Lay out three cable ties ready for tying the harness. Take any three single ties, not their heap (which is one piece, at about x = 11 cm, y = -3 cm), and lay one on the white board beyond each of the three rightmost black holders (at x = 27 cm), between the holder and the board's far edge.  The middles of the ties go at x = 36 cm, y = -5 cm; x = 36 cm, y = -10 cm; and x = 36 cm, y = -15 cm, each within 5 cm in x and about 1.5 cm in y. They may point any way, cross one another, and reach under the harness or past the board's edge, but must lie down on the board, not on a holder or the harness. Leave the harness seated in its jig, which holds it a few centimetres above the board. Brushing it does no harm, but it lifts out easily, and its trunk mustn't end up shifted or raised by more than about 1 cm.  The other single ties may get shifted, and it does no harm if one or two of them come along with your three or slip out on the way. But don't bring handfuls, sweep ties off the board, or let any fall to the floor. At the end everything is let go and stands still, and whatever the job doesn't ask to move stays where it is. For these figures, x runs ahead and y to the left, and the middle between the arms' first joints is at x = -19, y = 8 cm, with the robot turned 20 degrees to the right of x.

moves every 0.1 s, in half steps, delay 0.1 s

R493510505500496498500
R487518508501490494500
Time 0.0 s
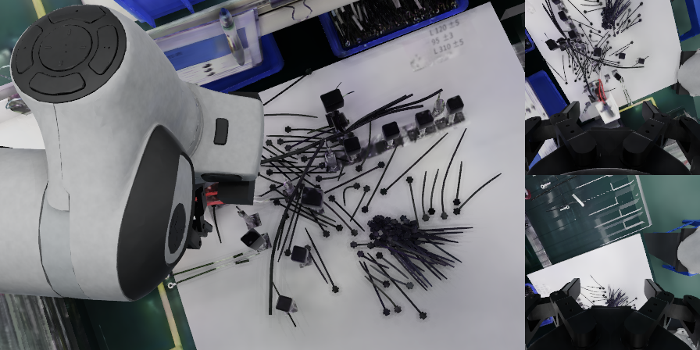C572 R576663286498600500495500400085e571580168 L460664292499600501491501400085e452580174

R468544518501478494488
R453570526499466496488
R434606535498454496478
R421630542496444497487
R413648547496440499476
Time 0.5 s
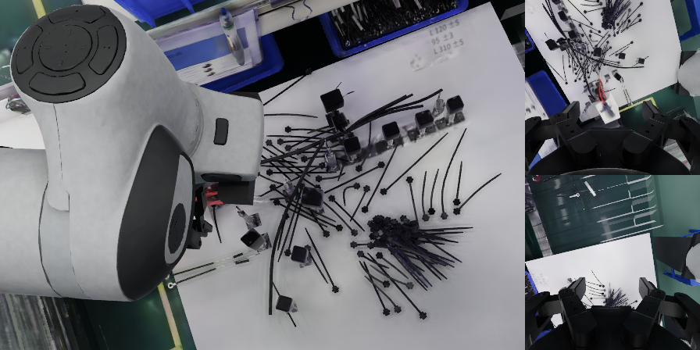C572 R569670290500600502511502401067e572578173 L460664292499600501491501400085e452580174

R410656550494438499486
R412660550494442499476
R414664551494444499485
R421660548494450501481
R429656545494456501487
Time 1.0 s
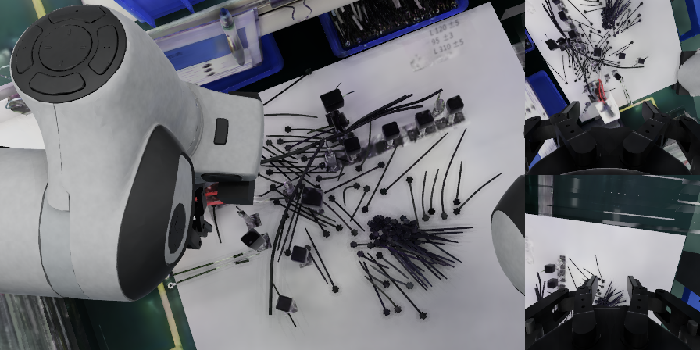C572 R553696299500600503545502411038e572572197 L460664292499600501491501400085e452580174

R441642542494464501490
R448630539494472499500
R462612533496480499500
R469596528496484499500
R481574523498488498500
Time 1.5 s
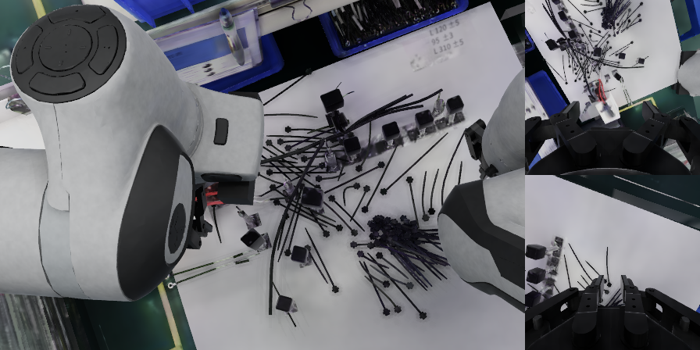C572 R544718304500600501560501420024e567574223 L460664292499600501491501400085e452580174

R486558518498492498500
R490538513498494500500
R493524511
R495516507
R495512507
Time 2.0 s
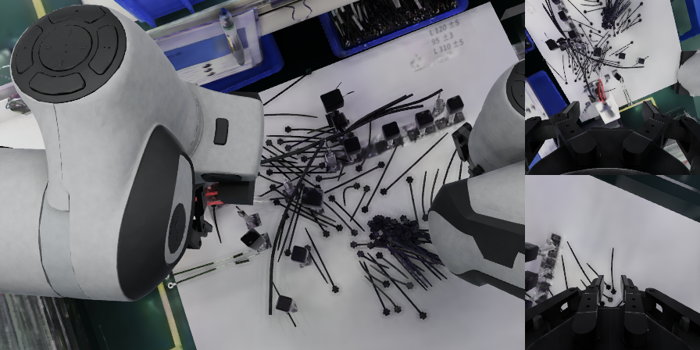C572 R542725306500600500562500422024e565577232 L460664292499600501491501400085e452580174

R497512504
R496512502
R496512502
R496510502
R498506502
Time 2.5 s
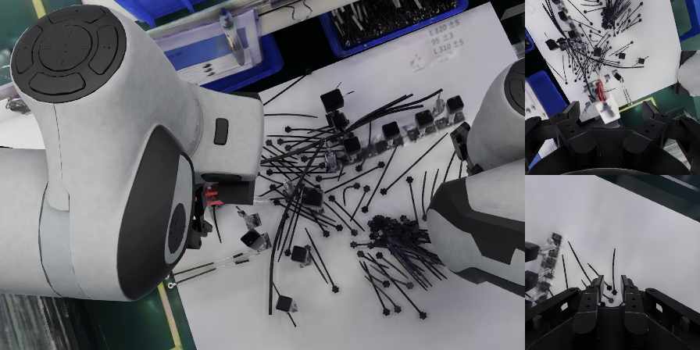C572 R542726306500600500563500422024e564577233 L460664292499600501491501400085e452580174

hold
hold
hold
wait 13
R502504498502502498493
R502510498502502498493
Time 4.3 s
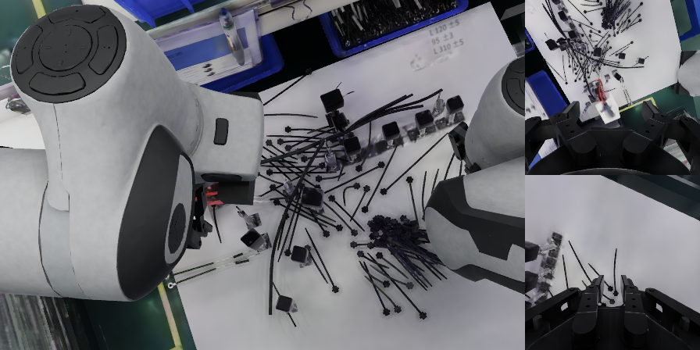C572 R541727306500600500563500423023e564578235 L460664292499600501491501400085e452580174

R502512498500504500495
R502518498
R502524498
R499530496
R498534496
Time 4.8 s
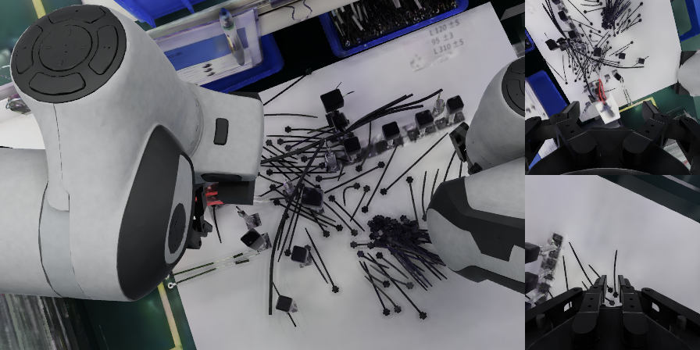C572 R542727307500600500564500423017e564578235 L460664292499600501491501400085e452580174

R498538496
R498538496
R498538498
R498536498
R500536500
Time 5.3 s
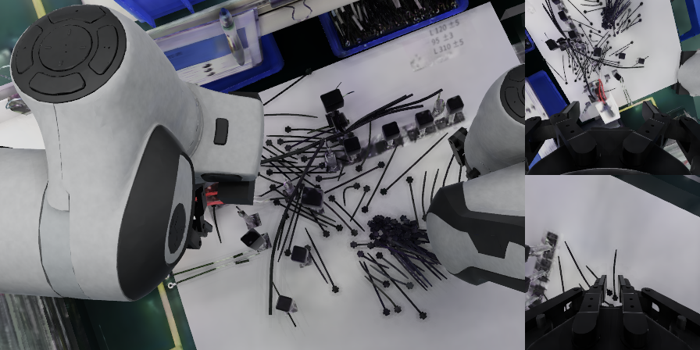C572 R541731306499600500564500423017e564580238 L460664292499600501491501400085e452580174

R500532500
R500532502
R500532502
R501530504
R501530504
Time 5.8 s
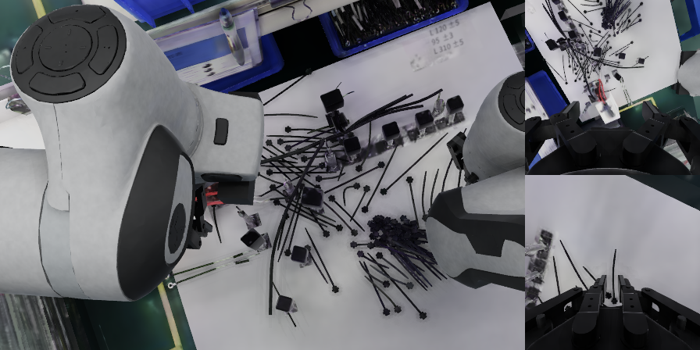C572 R541734306499600500564500423017e563581241 L460664292499600501491501400085e452580174

R501528506
R501526506
R501526506
R499526508
R499526508
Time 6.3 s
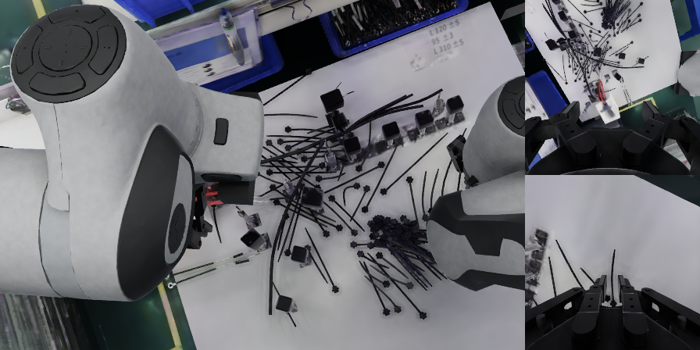C572 R541736305499600500564500423017e563582243 L460664292499600501491501400085e452580174

R499526508
R499526508
R499526508
R499526508
R499526508
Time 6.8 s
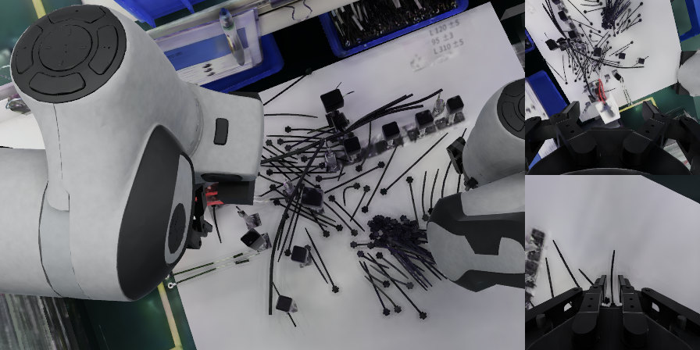C572 R542738305499600500564501423017e562583244 L460664292499600501491501400085e452580174

R499526508
R499526508
R499526508
R499526508
R499526508
R499526508
R500500500500500500500
hold
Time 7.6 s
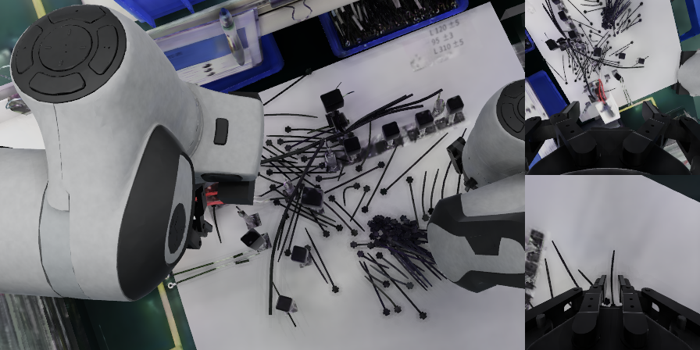C572 R542738305499600500563501423017e562583244 L460664292499600501491501400085e452580174

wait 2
R500502500
R500504500500500498500
R500504500500500498483
R500504500500500498483
R498504502500502498486
R496504502
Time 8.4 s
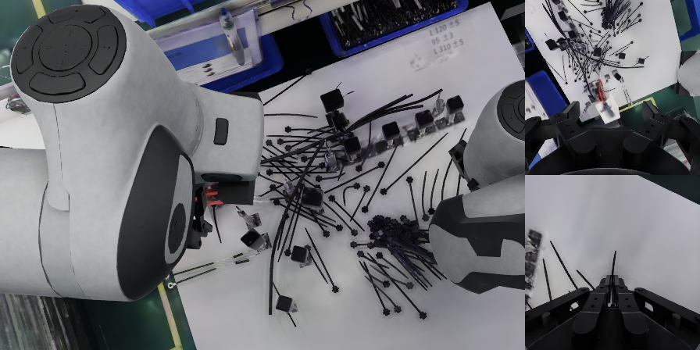C572 R542738305500600500564500423004e563583244 L460664292499600501491501400085e452580174

R497494504500500500500
R499482504
R506460515502484500500
R513438525504470499497
R527430541506444499497
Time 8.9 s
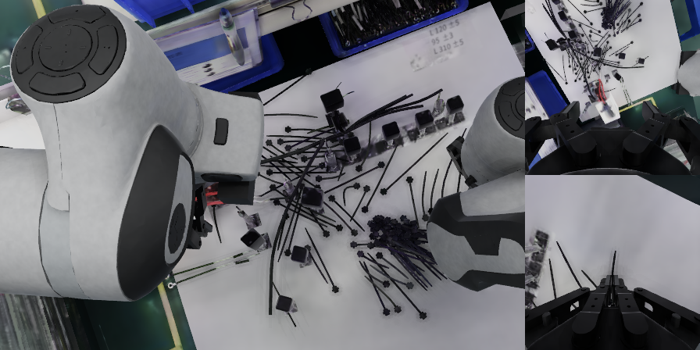C572 R541737307500600501566501425004e563582244 L460664292499600501491501400085e452580174

R541428551508426499497
R545442553508422497497
R544458549508424497497
R534474532503438496497
R523482519501452496497
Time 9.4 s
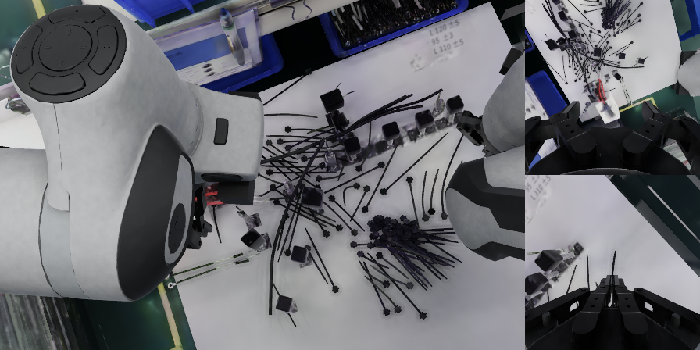C572 R547728318498600509590505457004e566580240 L460664292499600501491501400085e452580174

R511488507500470498497
R504492499498482498497
R501494496496488499497
R503494496496492499497
R503494496496494501497
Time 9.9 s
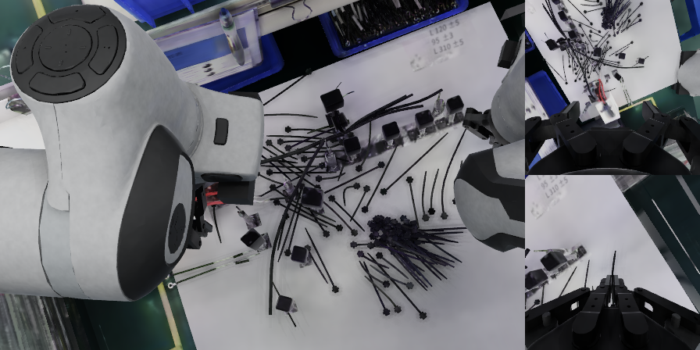C572 R549727320498599510595504471004e568580240 L460664292499600501491501400085e452580174

R505494495496494501497
R505494495
R503494496
R501494496
R498496496
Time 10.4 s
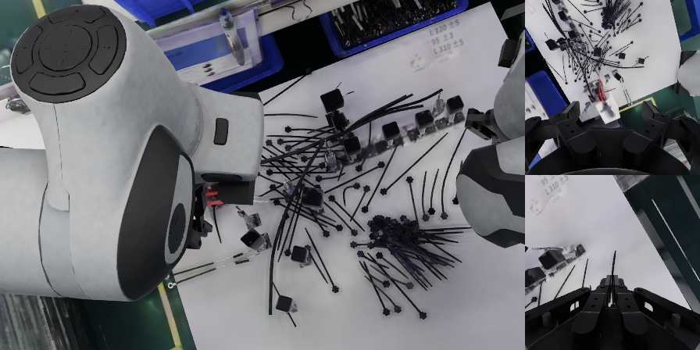C572 R549727320498600509596504474004e568580240 L460664292499600501491501400085e452580174

R498496496
R498496496
R500496498
hold
hold
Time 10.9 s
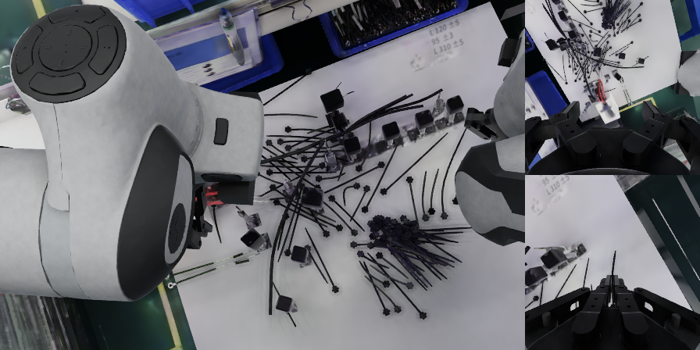C572 R549726320498600508596504473004e568580240 L460664292499600501491501400085e452580174

hold
R499502496
R499502496
R499502496
R499502496
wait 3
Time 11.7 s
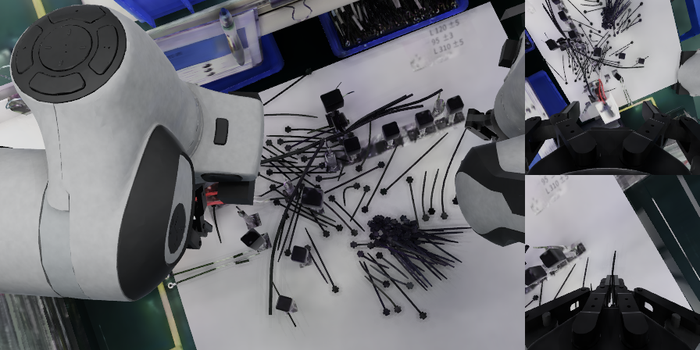C572 R549726320498600508596504473004e568580240 L460664292499600501491501400085e452580174

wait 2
R504498516504500499497
R508498529508500501497
R515500569514500502497
R519504604522502501497
R506516644527500503497
R490532673529498502497
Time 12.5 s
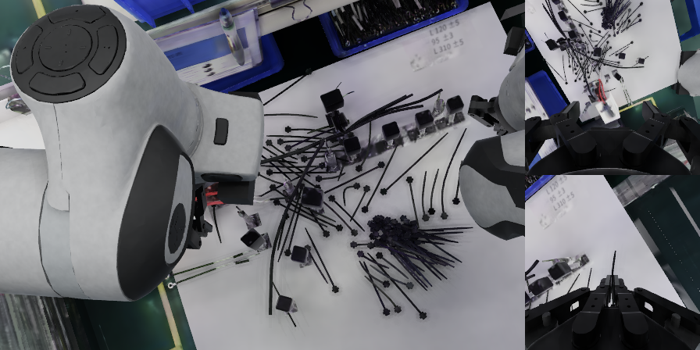C572 R550724326497599515596507473004e568581241 L460664292499600501491501400085e452580174

R449548668525496503497
R413558654521496505497
R371558615513496506497
R345552582509496507497
R341542550505496507497
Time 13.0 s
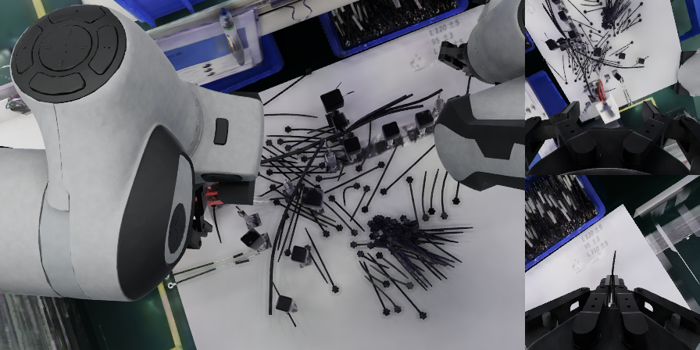C572 R539727349493596527596514477004e564589254 L460664292499600501491501400085e452580174

R347534532503498506497
R371532518502498504497
R391532514501500504497
R419536510
R437538508498502500497
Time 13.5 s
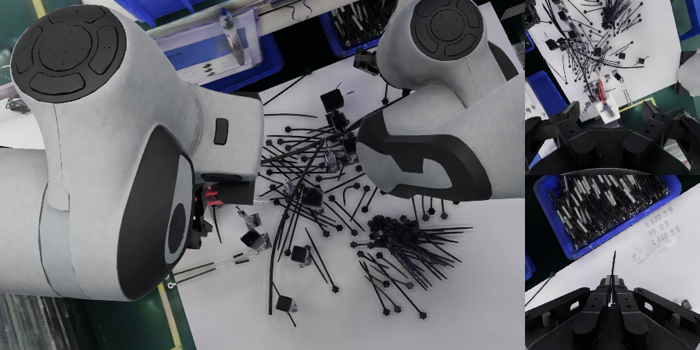C572 R511729349487595528596519481004e554595258 L460664292499600501491501400085e452580174

R459540509
R473538509
R488532514
R496526519
R499522520
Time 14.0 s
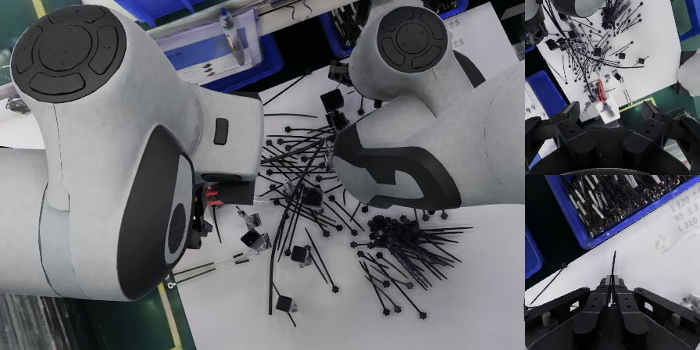C572 R503732347486596526596519481004e550597259 L460664292499600501491501400085e452580174

R501520522
R501520520
R498520518
R498518516
R498514512
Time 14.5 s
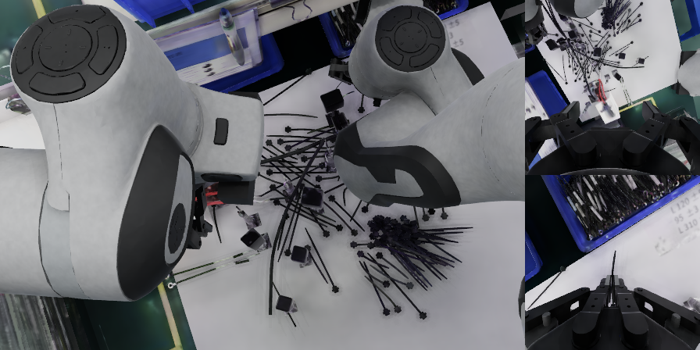C572 R503734349487595527596519480004e550598260 L460664292499600501491501400085e452580174

R499508508
hold
hold
R502496498
R501496496
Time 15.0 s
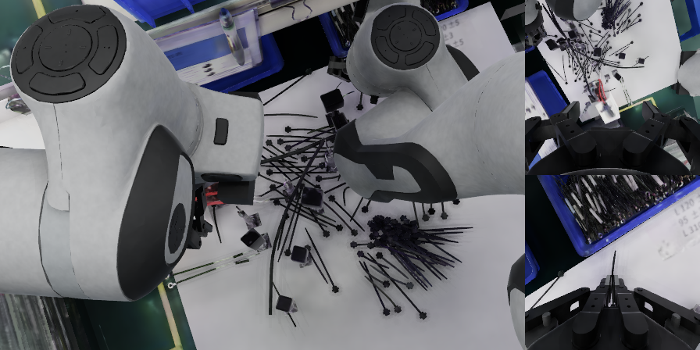C572 R503735350488595527596518480004e549600262 L460664292499600501491501400085e452580174

R501496496
R501496496
R501496496
R501496496
R501496496
R501496496
R501496496
R501496496
R501496496
R501496496
R501498496
R501498494
R501500494
R501500496
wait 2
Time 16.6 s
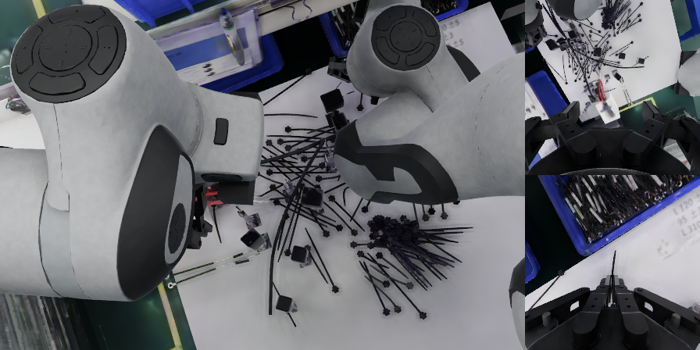C572 R503735350488595527596518480004e549600261 L460664292499600501491501400085e452580174

hold
hold
R500500500498500500515
R500502500498500500515
R500500502500500500513
hold
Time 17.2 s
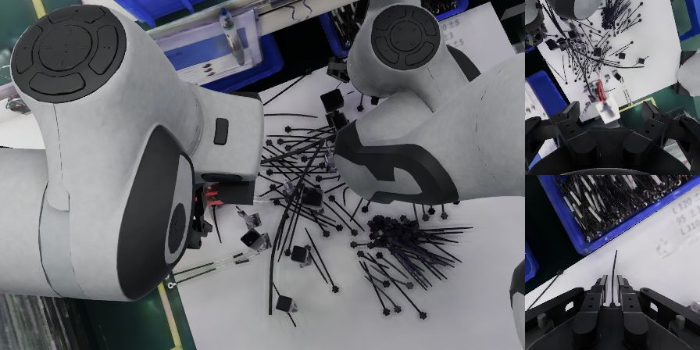C572 R503735349488596526596518480016e549600261 L460664292499600501491501400085e452580174

R505494507
R510488513
R535482518502500500500
R557478521504500499500
R593480520504498498500
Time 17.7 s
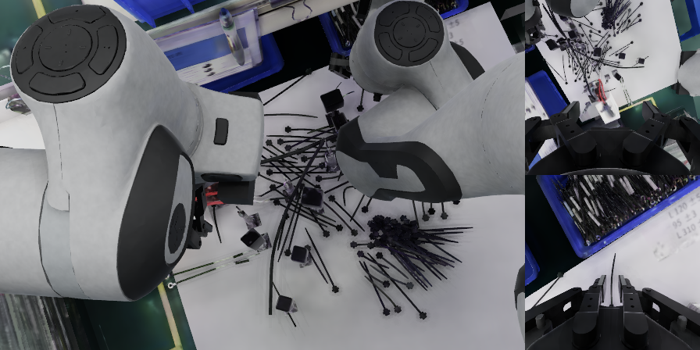C572 R505734351488595527596518479018e551599261 L460664292499600501491501400085e452580174

R621484515503498496500
R648488505503496494500
R661490498503496492500
R662484475501496492500
R656478456499496492500
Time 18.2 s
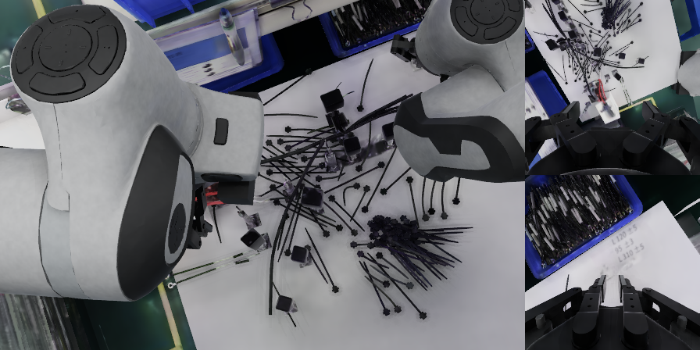C572 R530731354493596528596513477018e560595260 L460664292499600501491501400085e452580174

R625468422493494495500
R598460395487494496500
R546460367481492496500
R507460348475492497500
R460470342473492497500
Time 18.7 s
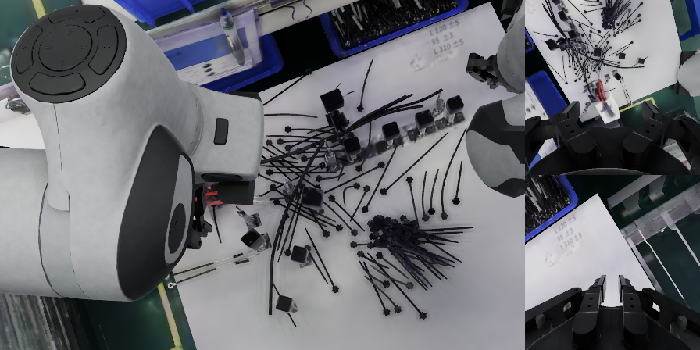C572 R552728340498598520597507477018e570587251 L460664292499600501491501400085e452580174

R430478344474494499500
R422498361476494499500
R424514381480498499500
R440536411486500498500
R454550435490502499500
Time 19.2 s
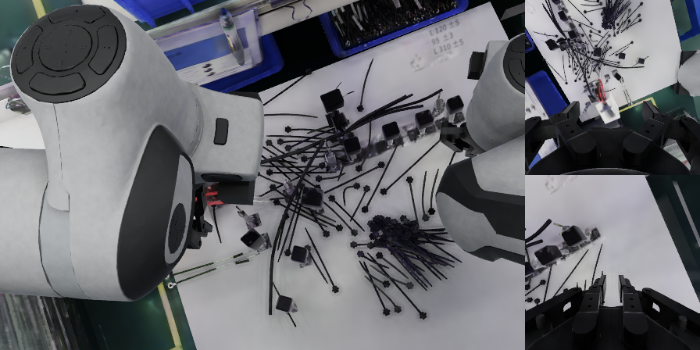C572 R541726314500600504598501481018e567580239 L460664292499600501491501400085e452580174

R471554463494502501500
R482554484
R490548501
R493544511
R492536513
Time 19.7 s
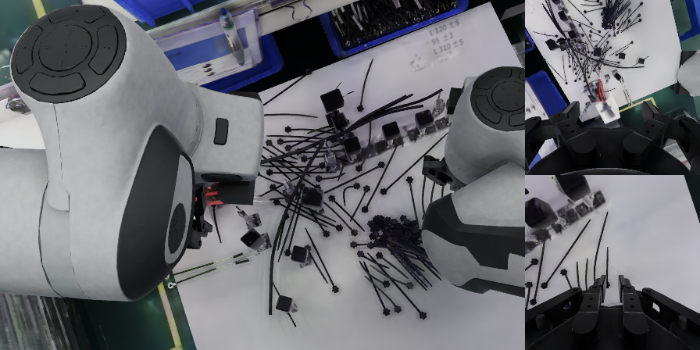C572 R537733306501600499598499481018e565581241 L460664292499600501491501400085e452580174

R490530515
R488526516
R488522518
R488520518
R488520518
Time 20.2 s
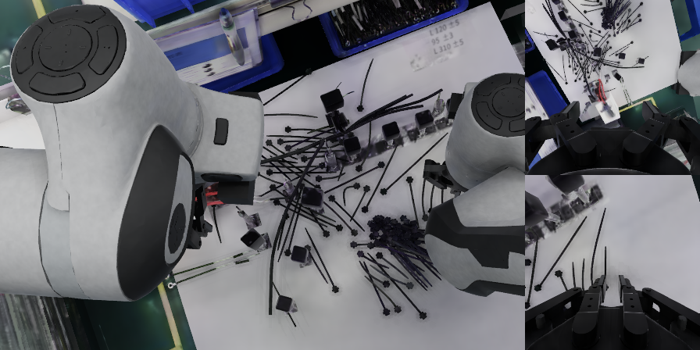C572 R537735305501600499598499481018e565582244 L460664292499600501491501400085e452580174

R488518520
R488518520
R488518520
R490516517
R494512513
R497508508
